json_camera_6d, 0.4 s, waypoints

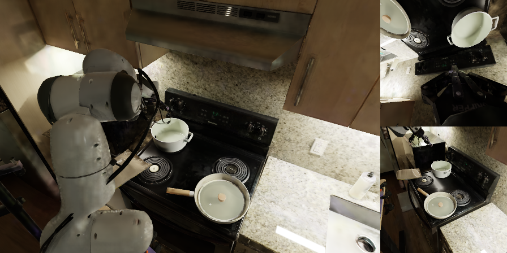R -122 -94 1166, 51 32 80, -63 -51 59, 1. Camera 1097, 0 -76 -65
{"arm": {"position": [-0.122, -0.094, 1.166], "rotation": [-0.593, 0.803, 0.059, -0.625, -0.506, 0.594], "gripper": 0.001}}

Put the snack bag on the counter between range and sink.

{"arm": {"position": [-0.136, -0.097, 1.170], "rotation": [-0.583, 0.811, 0.049, -0.644, -0.497, 0.581], "gripper": 0.000}}
